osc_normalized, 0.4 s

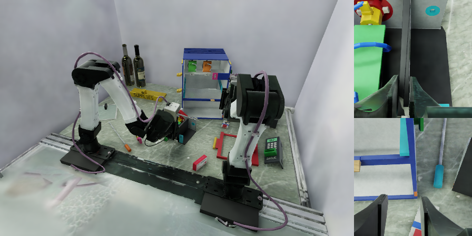R 398 -206 148, 94 27 -21, 27 -96 -5, 26. L 218 -15 67, 95 -20 -25, -20 -98 1, 8. Camera -447 -266 627, 77 29 -58, 35 -94 0

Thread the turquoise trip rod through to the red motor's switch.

[0.049, -0.011, -0.179, -0.031, 0.025, -0.015, 0.38, 0.000, 0.000, 0.000, 0.000, 0.000, 0.000, 1.00]
